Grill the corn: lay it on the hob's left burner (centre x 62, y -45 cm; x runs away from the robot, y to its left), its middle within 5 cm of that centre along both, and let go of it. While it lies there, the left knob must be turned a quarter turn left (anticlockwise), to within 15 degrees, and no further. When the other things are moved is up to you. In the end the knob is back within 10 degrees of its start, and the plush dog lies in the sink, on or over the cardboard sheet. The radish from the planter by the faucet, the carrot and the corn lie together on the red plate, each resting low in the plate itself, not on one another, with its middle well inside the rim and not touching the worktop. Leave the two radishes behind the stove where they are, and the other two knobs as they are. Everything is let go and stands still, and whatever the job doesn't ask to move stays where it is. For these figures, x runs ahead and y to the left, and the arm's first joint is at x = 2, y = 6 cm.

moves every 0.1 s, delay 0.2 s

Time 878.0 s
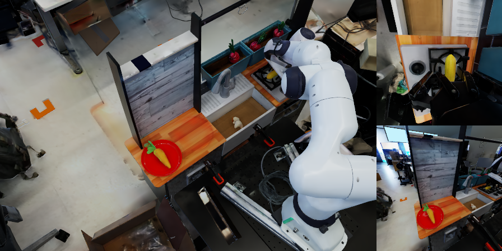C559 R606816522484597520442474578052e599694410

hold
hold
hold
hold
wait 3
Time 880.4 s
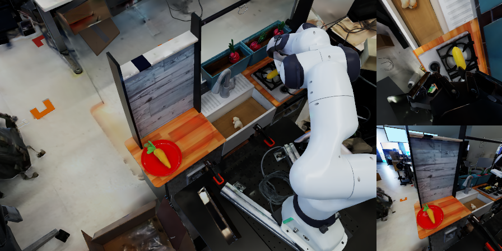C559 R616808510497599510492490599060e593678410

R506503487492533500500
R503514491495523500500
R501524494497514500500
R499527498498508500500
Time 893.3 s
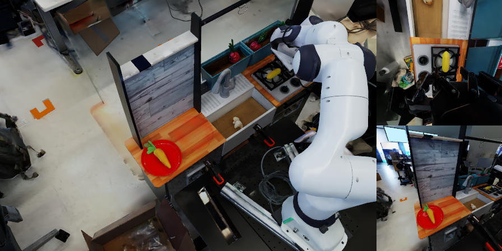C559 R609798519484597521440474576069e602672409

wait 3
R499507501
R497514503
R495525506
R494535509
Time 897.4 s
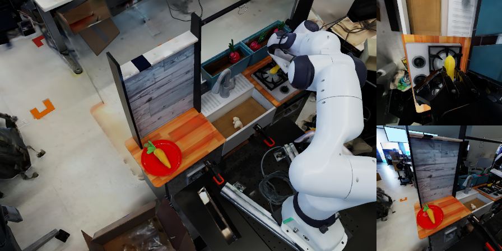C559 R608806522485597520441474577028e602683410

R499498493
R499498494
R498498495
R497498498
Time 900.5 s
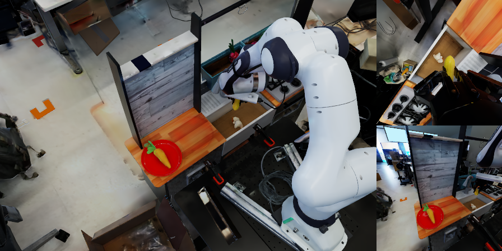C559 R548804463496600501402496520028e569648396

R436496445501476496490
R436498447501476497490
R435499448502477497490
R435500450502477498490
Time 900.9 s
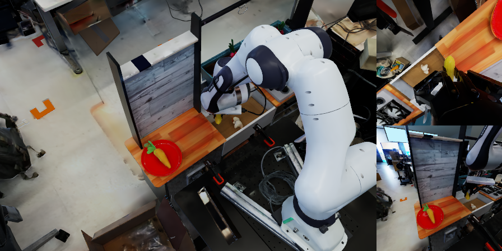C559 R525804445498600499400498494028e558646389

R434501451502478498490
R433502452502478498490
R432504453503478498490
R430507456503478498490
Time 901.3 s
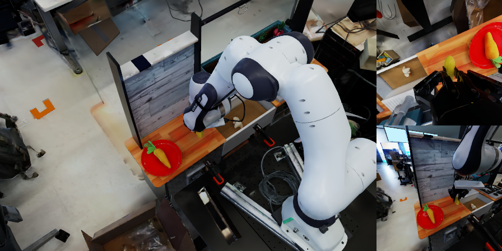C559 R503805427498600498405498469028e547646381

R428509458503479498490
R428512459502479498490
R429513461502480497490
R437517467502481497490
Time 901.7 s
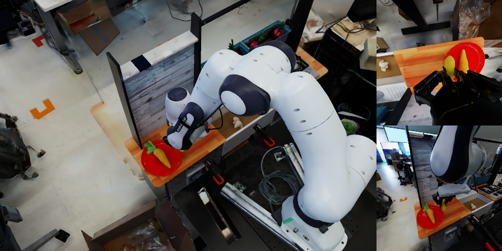C559 R482805410497600499416497446028e538648373

R444521474503482497490
R460531486503488497490
R473540496502493497490
R486540505502497497490
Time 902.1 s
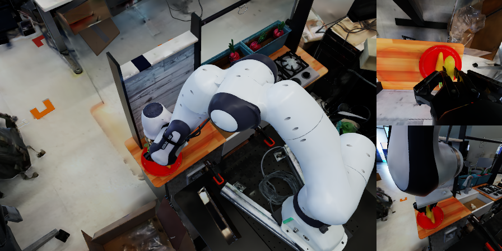C559 R464808396497600499427497432028e531654368

R493538510502498497490
R496530511502499497490
R496524511503499498490
R496516511503499498490
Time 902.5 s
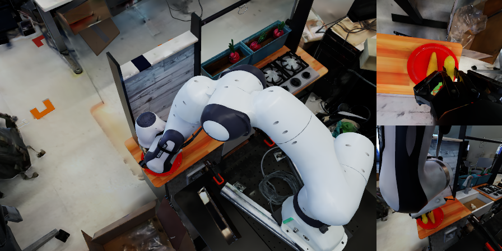C559 R461818395498600498428497430028e527662368

R497510511503499498490
R497507511503499498490
R498505510503499498490
R499505510503499498514
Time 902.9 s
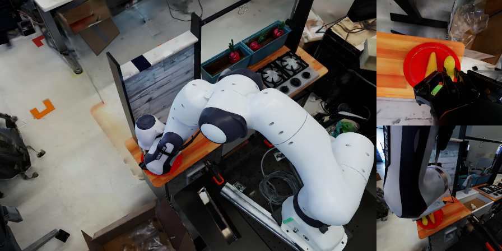C559 R461821395498600498428497430028e526666368

R500505509503499498511
R501505508503499498511
R501504506
R500502503
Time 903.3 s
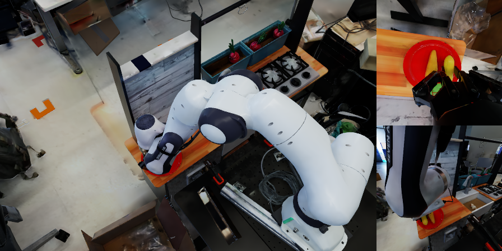C559 R460821397499600499430499429039e526667368

hold
hold
hold
hold
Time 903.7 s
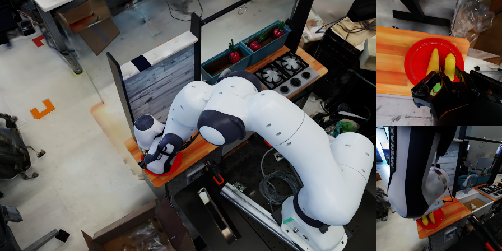C559 R460822398500600501429500429039e526668368

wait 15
R501492499
R501485499
R506468502499500500531
R511453505499500500531
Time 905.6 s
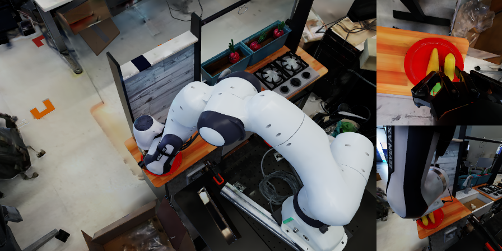C559 R460821398500600501429501429039e526666368

R529447516500501501528
R545447526501501502518
R563452536502501502509
R573457543503500504500
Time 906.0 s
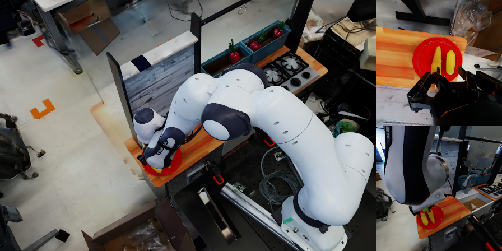C559 R464810403499600502428501431069e531657369

R578459546504500505500
R578460546505500505500
R576460545505499505500
R573459545505499505500
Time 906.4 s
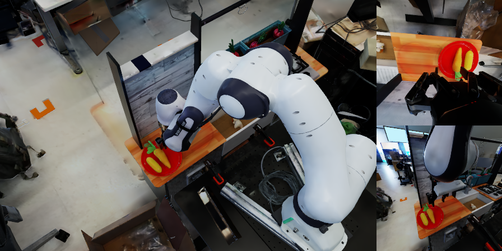C559 R486799418497600505426501433070e542644374

R571458545505499505500
R571458547505499505500
R570459547505499506500
R568459547506499506500
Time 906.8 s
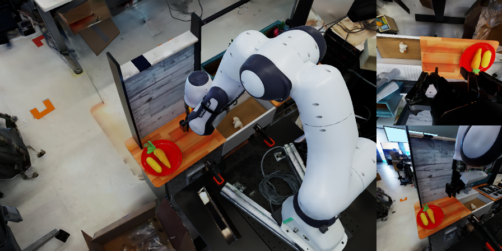C559 R509789433494599510424502435070e557634378

R565462550506499506500
R563464553506499506500
R559468559506499506500
R558472564506500506500
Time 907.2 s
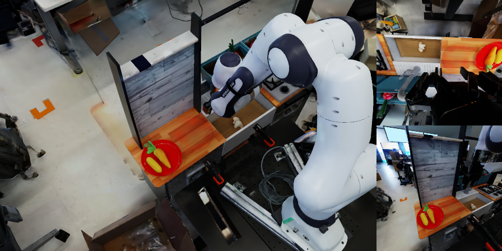C559 R531779449491599514423502436070e573628381

R554479571506500505500
R549484578506500505500
R543489584505500506500
R539495588504500507500
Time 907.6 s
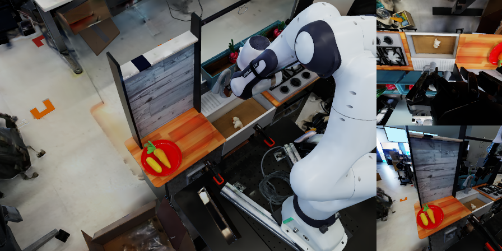C559 R551771467488597520422503437070e587627384

R530501595504501507500
R523506600504501508500
R504510601505501508500
R489514599505501508500
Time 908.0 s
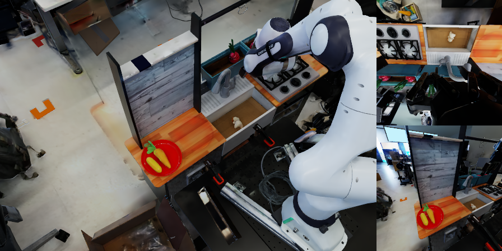C559 R565767490485596525421504439070e597633390

R477516586504501508500
R472517575503501507500
R474515557503500506500
R478512544502500505500
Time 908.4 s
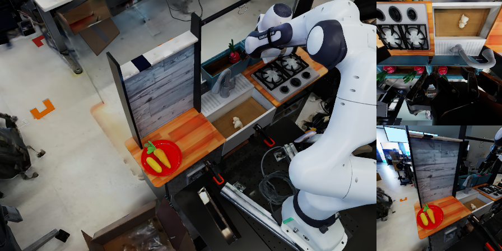C559 R564769512481594528420502440070e599645399

R485509530502500504500
R490506522501500503500
R493504516
R494504512
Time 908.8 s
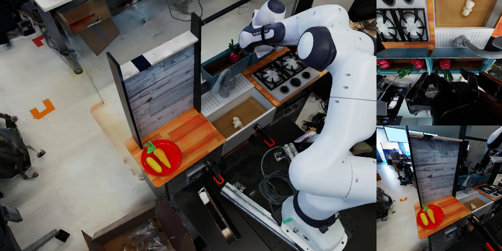C559 R559771520480593530420501440070e597653403

R494504510
R494504509
R495504508
R497503506
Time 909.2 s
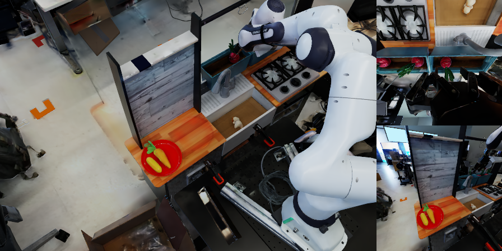C559 R559771521479593530420501441070e597655404

R499502504
R501501502
hold
R502499499
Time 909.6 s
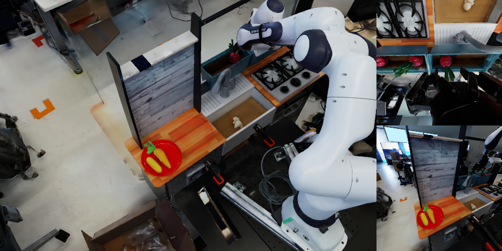C559 R558773523477593530420500440070e596657405

R501499498
R501499498
R501499498
R501499498
R501499498
R501499498
R501499498
R500505500
R498510502
R494521506
R491531510
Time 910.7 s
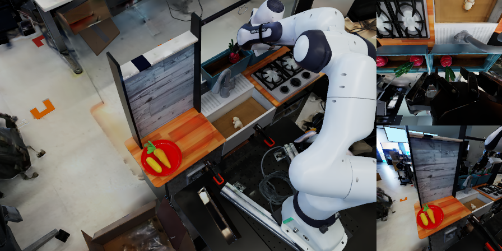C559 R558773523478593530420500440070e596659405

R489536514
R489537516
R491532517
R493527517
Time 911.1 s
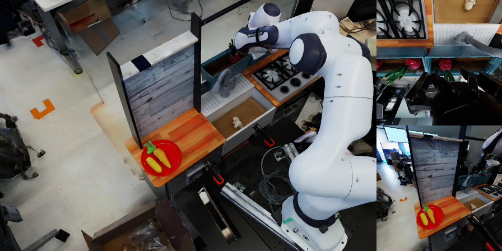C559 R555781523478593528420500440070e594664407

R495523517
R496521516
R496519515
R496518513
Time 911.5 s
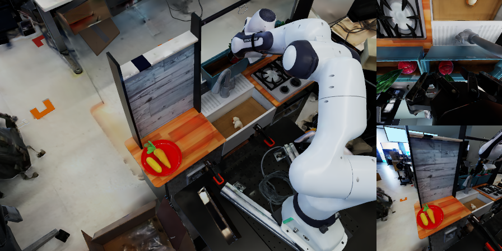C559 R554787526478593529420500440070e592671409

R498513511
R499509509
R500506508
R501505507
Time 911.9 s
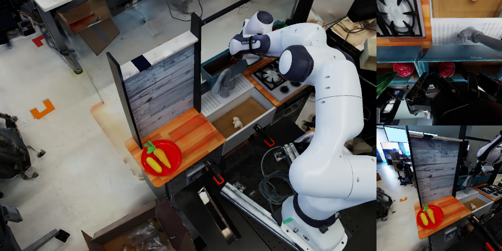C559 R552791527478593529420500440070e591676409

R501504506
R501504504
R501504503501500500460
R500502501500500500460
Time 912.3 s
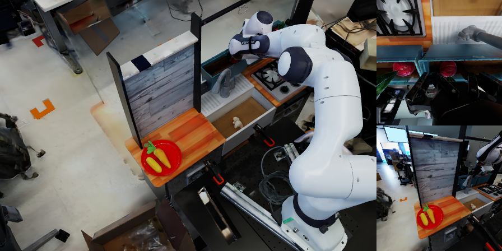C559 R553791529478593530420500440070e591677410

R500501501500500500460
R500500500500500500460
R500501499500500500460
R500501498500499500460
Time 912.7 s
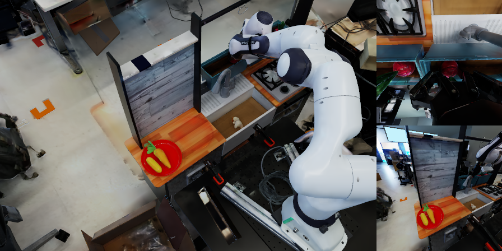C559 R553792530478593530420500441051e591679410

R500501498500499500460
hold
hold
hold
hold
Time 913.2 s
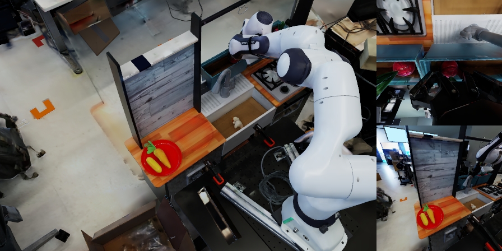C559 R553792530478593530420500440051e591679410

R502495496
R503489495
R506476490
R509462486
R511449482
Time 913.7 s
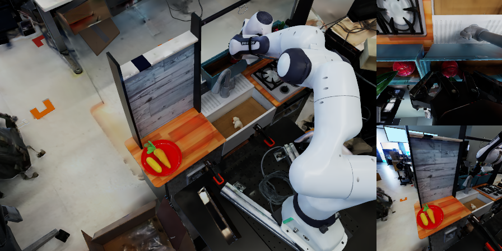C559 R553791529478593530420500440051e591677409

R513441479
R511448478
R509459478
R506474480
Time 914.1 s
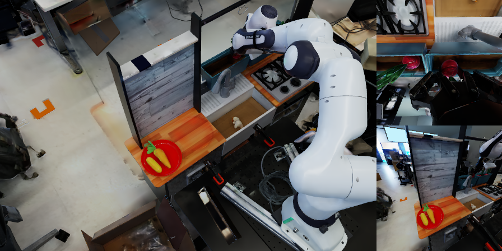C559 R555779528477592531420500440051e594669408

R504484483
R503490487
R503491490
R503490492
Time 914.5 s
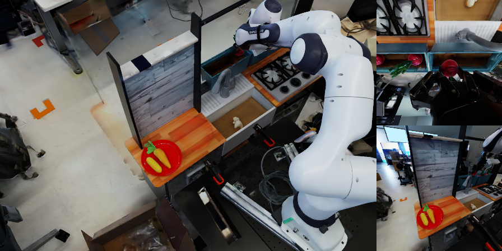C559 R556775525477593529421500439051e595662406

R503489494
R502490494
R501493494
R499497495
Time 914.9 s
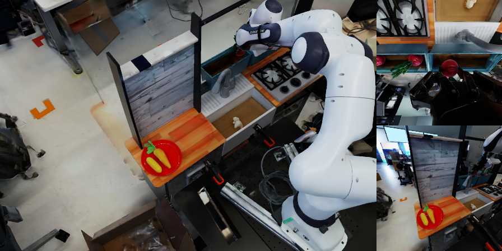C559 R557773525477593530420500439051e596660406

R499501497
R498502499
R499502501
R499501503
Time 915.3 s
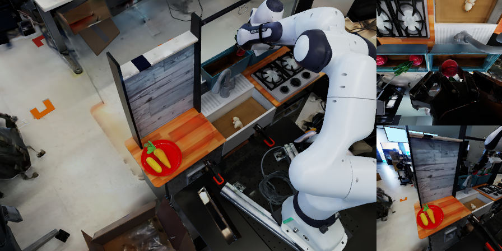C559 R557772523478593530421500439051e596657405

R499501503
R499501503
R499501503
R500501503
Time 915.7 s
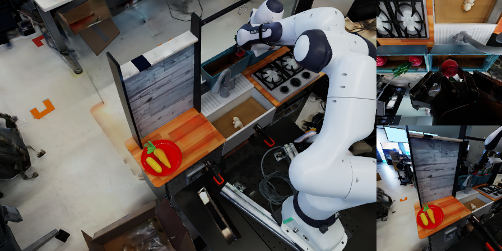C559 R557773523477593530420500439051e596657405

R500501503
R500501503
R503500498500500499490
R507499492500498498490
R516496473500494496490
R524493454499490494490
R523490427499485491490
R518487407498480489490
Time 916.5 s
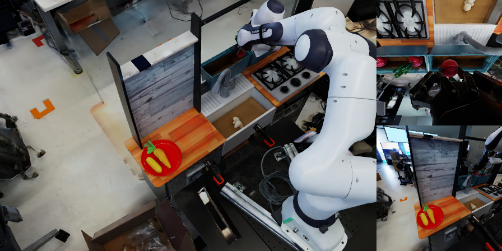C559 R559773520478593529421500438051e597654403

R499488394497478489490
R483490389497477488490
R468492391497477489490
R460495396498478489490
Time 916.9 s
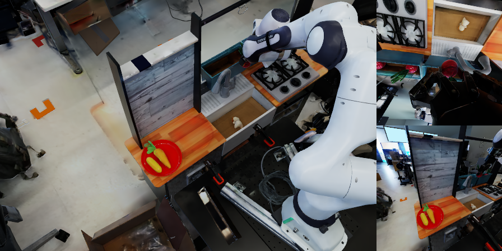C559 R560772498480595524433504426051e598642397

R454498403498479489490
R453501409499480489490
R452507417499481489490
R450512424499481490490
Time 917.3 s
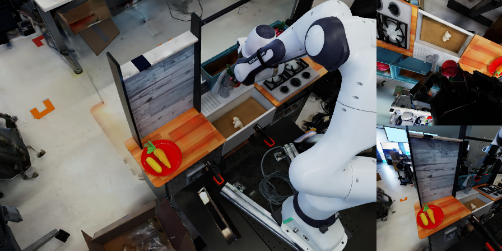C559 R544774470484597516450506413051e590632389

R447518432499481491490
R444524440498481492490
R441529446498481493490
R439535451498481493490
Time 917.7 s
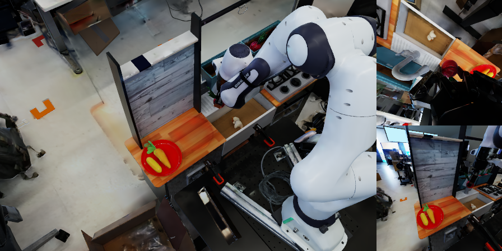C559 R525780447488599511468506405051e577630385

R438540454498481493490
R436543458498481492490
R434545461498481492490
R433545462498481492490
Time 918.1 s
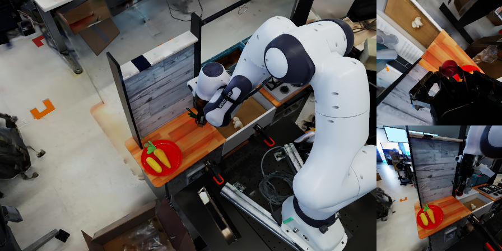C559 R505789429491599505487504401051e564635384

R437546467498482492490
R441547470498482492490
R456549481499487494490
R470551491501491496490
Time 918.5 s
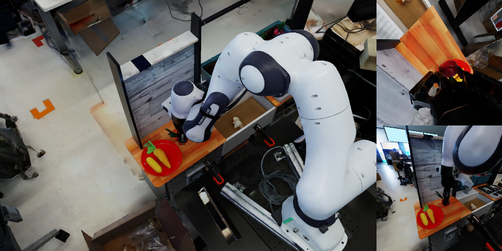C559 R486800414496600500504500400051e551645384

R485546502501495497490
R495540508502497497490
R498531511503497498490
R499524511503497498490
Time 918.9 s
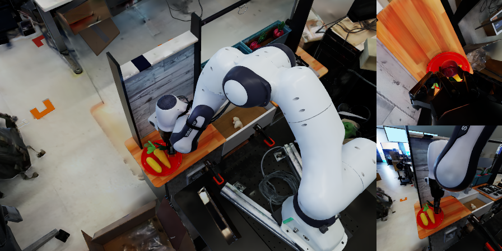C559 R479813409498600497509497400051e543656384

R498515509503497499490
R497509507503497499490
R498506506503497499490
R498504506503497499490
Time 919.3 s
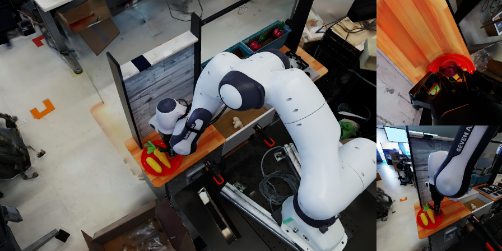C559 R479818410499600497509497400051e542661386

R499504506503497499514
R500504505503497499511
R500504504503498499511
R500503502502499499505
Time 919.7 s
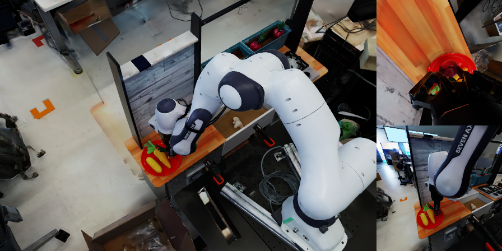C559 R478818411499600498511498401056e542662385

R499502501
hold
hold
hold
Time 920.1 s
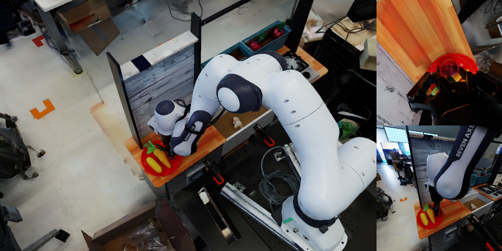C559 R478819412500600500512500401062e541662385

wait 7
R501494499
R502488498
R503471495
R505454492
R508439483499500500526
R513429475499500499526
